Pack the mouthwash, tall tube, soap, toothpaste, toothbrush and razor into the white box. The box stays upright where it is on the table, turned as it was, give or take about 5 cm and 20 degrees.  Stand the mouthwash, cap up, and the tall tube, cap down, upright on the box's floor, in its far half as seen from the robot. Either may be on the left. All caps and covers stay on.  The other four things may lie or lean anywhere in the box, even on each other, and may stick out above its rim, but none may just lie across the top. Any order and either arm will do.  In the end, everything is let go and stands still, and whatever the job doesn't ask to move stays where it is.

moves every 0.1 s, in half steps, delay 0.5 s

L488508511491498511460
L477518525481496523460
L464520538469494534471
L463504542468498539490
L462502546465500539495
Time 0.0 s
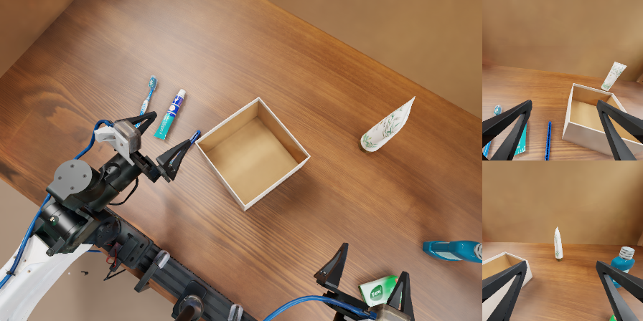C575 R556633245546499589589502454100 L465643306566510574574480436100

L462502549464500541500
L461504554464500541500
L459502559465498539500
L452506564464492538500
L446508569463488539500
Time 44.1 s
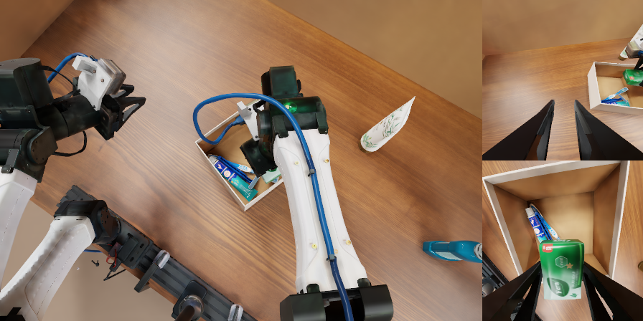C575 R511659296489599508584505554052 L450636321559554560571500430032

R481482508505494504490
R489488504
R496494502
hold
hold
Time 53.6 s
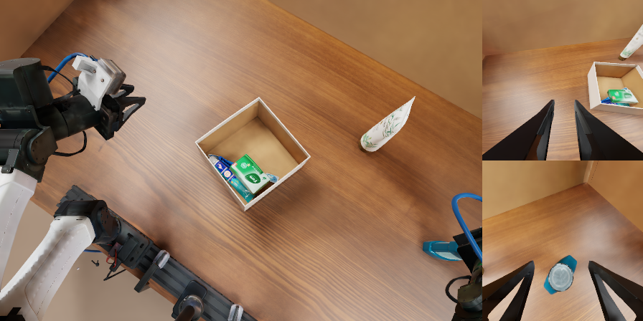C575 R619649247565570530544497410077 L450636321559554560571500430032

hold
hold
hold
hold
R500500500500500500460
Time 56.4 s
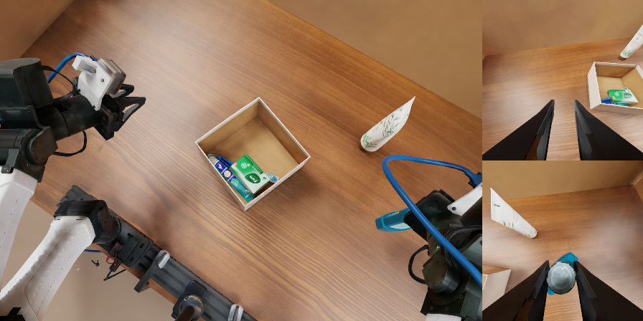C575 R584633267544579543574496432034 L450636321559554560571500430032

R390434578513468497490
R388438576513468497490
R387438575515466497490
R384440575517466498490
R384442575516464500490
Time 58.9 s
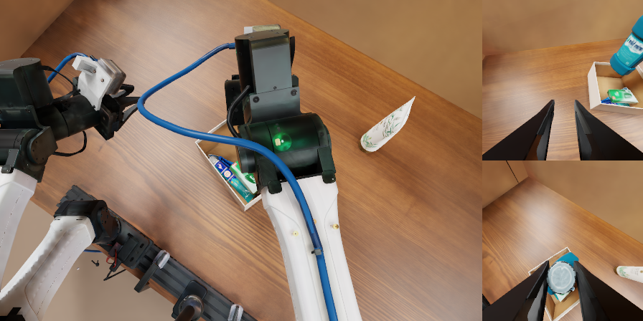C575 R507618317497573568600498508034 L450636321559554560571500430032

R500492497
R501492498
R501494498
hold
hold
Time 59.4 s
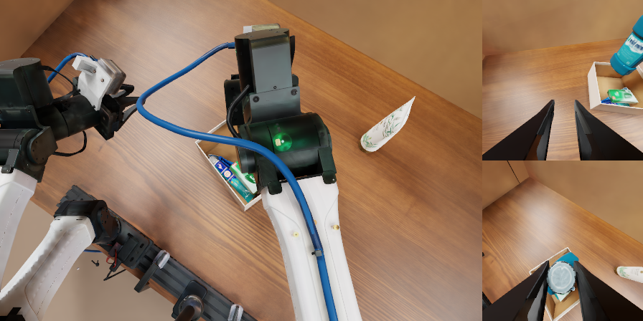C575 R506618316496573568600498508034 L450636321559554560571500430032

hold
hold
R500520500
R500538500
R501566498
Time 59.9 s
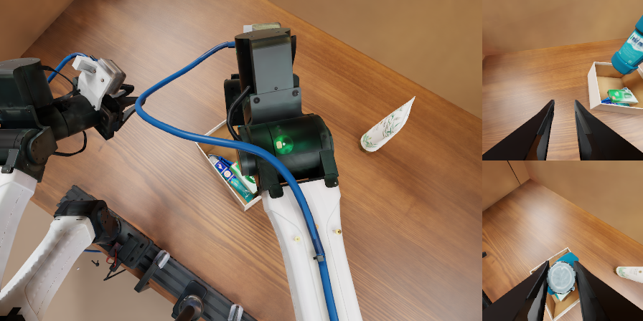C575 R506616316496573568600498508034 L450636321559554560571500430032

R502594491493500499490
R502610494491500498490
R503610497490500497490
R503604503491500498490
R505600509491500498490
R507608511490500497490
R508622509487500497490
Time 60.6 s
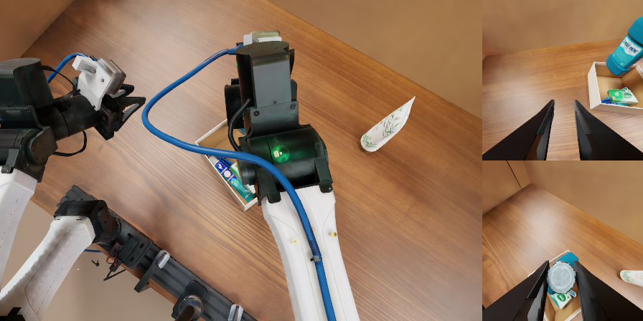C575 R506621317496569572600498508034 L450636321559554560571500430032

R509634505484500497490
R510642498480500496490
R509628495480500496490
R509612492483500496490
R509590492485500496490
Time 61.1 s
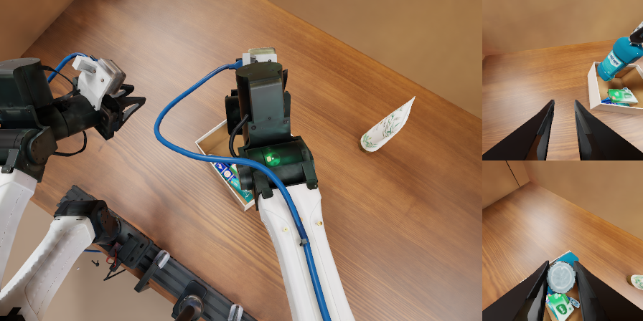C575 R506631319495567574600499508034 L450636321559554560571500430032

R510578490485500496490
R510574490484500497490
R512572492485500496490
R509572492484500497490
R509564492487500497490
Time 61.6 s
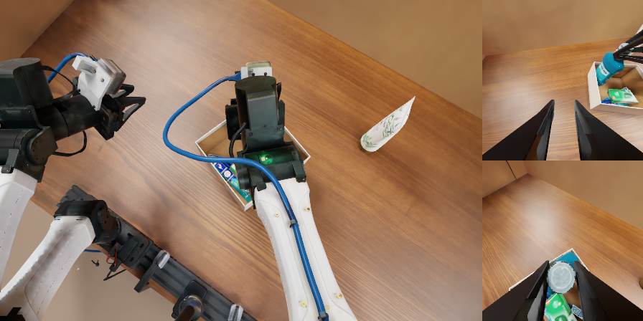C575 R505643321495568573600499508034 L450636321559554560571500430032

R508538494491502498490
R508510499
R507502501
R506502499
R504502501
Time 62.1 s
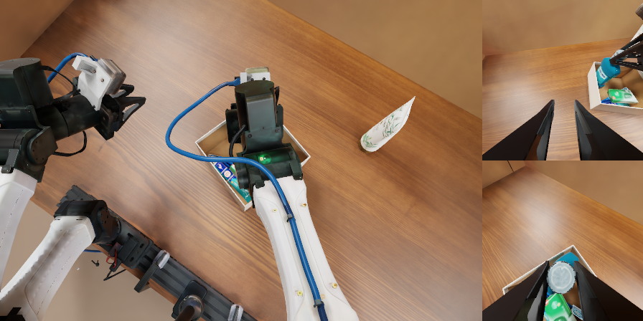C575 R505649320495571570600498509034 L450636321559554560571500430032

hold
hold
R501502498500500500534
R501502498500500500534
R501502498500500500526
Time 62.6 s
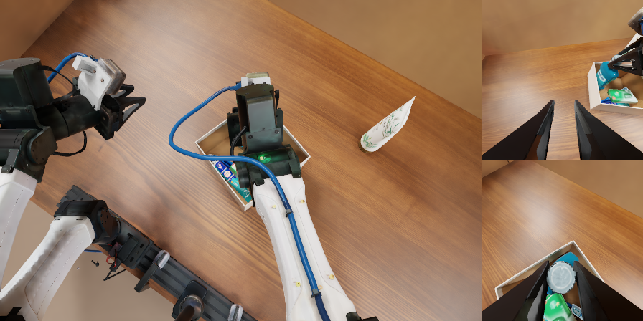C575 R506652320495572569600498509034 L450636321559554560571500430032

R500504497
R500504497
R500504497
R501482483
R503458468497502500500
R517422447494514501500
R532380439499526502500
R572370453504536501500
R607374474509544502500
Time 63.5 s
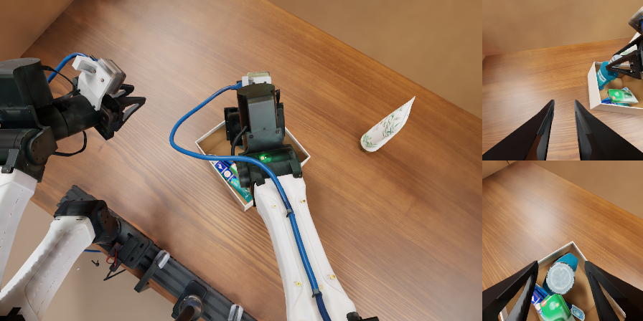C575 R506652320495572569600498509066 L450636321559554560571500430032

R643404483506546502500
R656428486503544500500
R655440487502540501500
R653442491502536501500
R652448495502534501500
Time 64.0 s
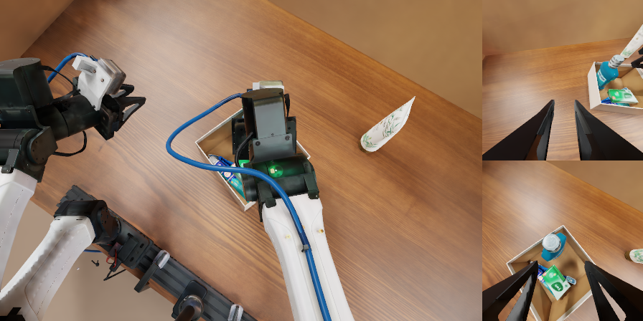C575 R513642308503579561600497499066 L450636321559554560571500430032

R647464497500530503500
R631486501496524502500
R618496504495520503500
R587502514497512503500
R566508518500508503500
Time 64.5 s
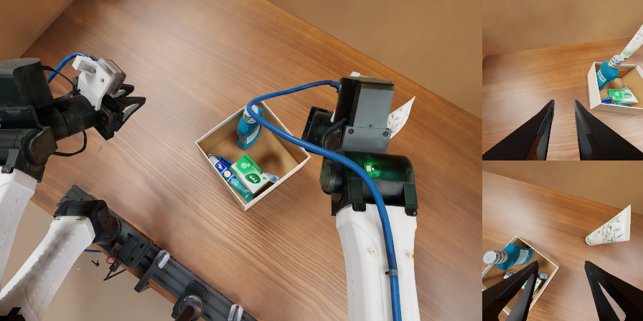C575 R547631303521581555595497468066 L450636321559554560571500430032

R531506515
R510500513
R498490512
R498486512
R498488509
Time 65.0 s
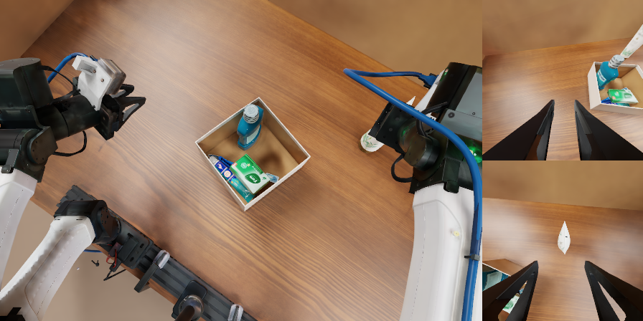C575 R575630302530583547587497450066 L450636321559554560571500430032

R498490509
R498494506
R499498504
R497502503
hold
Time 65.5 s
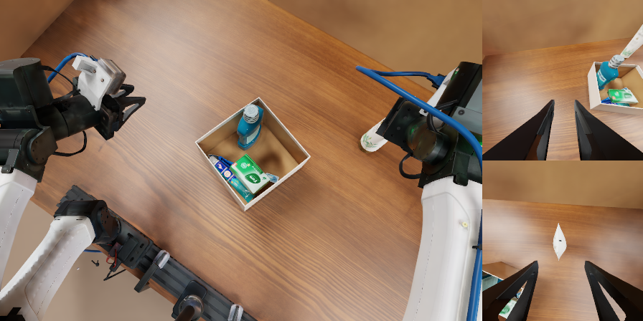C575 R577631302530583547586498449066 L450636321559554560571500430032

hold
hold
hold
R501520511
R506540521
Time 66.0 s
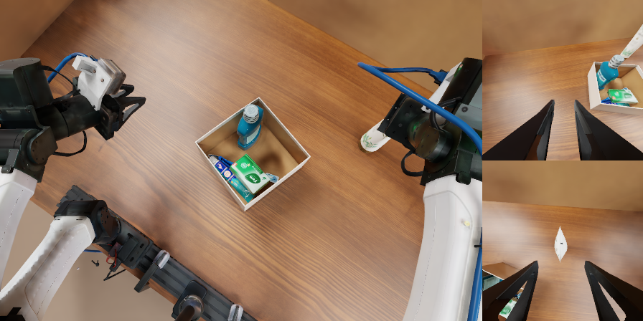C575 R578630303529583548587498450066 L450636321559554560571500430032

R512560530
R513578529
R513588526493498502500
R514590524492498504500
R510576516493498502500
R510562510493500502500
R504540501
R505526497
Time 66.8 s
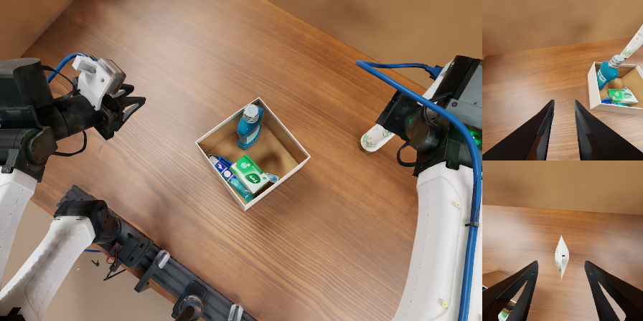C575 R580636310530581550587498450066 L450636321559554560571500430032

R504514495
R504510495
R504512495
R504510495
R502512494
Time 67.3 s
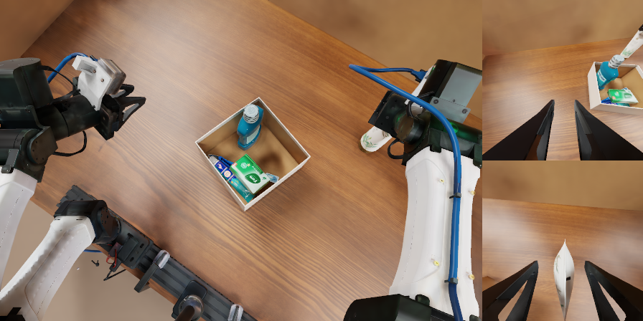C575 R581647314529583548587498451066 L450636321559554560571500430032

R502512494
R502508494
R504506495
R503504497
hold
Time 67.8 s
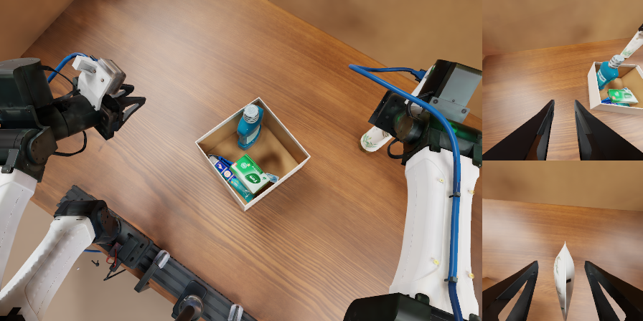C575 R582647314529583548587498451066 L450636321559554560571500430032

hold
hold
R500498500501500498460
R500498500500500500460
R498498499500500500460
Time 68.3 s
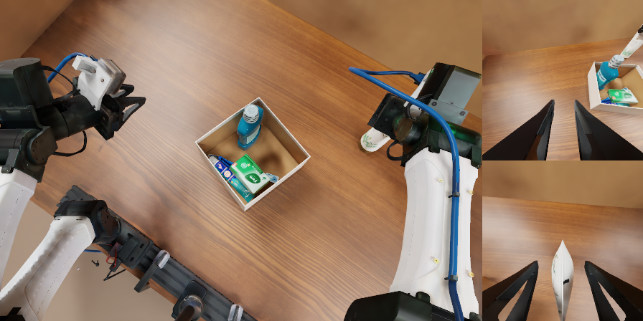C575 R582649313529583547587498451066 L450636321559554560571500430032

R499496502500500500471
R499494502503500500477
R499494502503500500477
R499496502500500500477
R499472502
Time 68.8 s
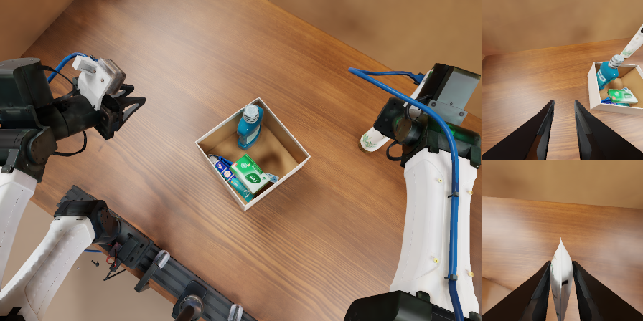C575 R582649313529583547587498451026 L450636321559554560571500430032

R499448502
R490404502504496498490
R487362513511492496490
R457342509517482496490
R431346503519472495490
R398366489517462496490
R373356484519454495490
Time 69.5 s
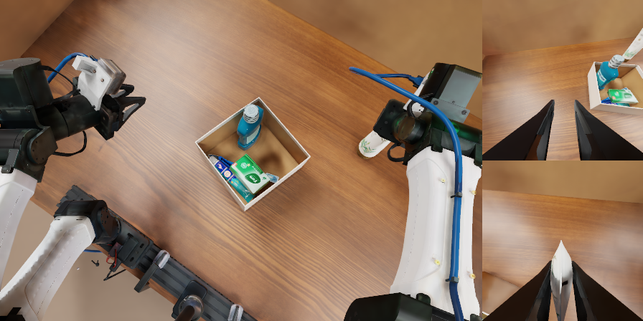C575 R581648310527587542587497451023 L450636321559554560571500430032

R362348485525450495490
R361354484524448496490
R358378487524446496490
R354400492521446496490
R353422493517446498490
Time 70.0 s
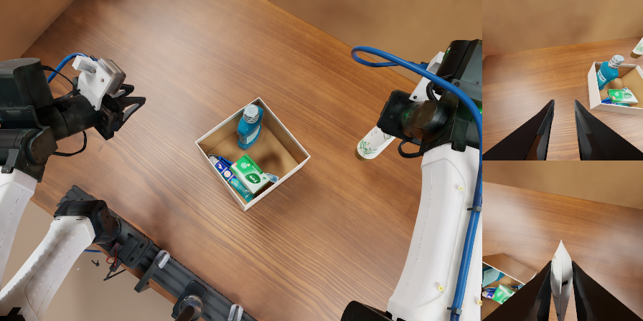C575 R572633307520589541592497461023 L450636321559554560571500430032

R354436492516446500490
R370442497517452501490
R384444496517458501490
R404446494517466501490
R419450495516470503490
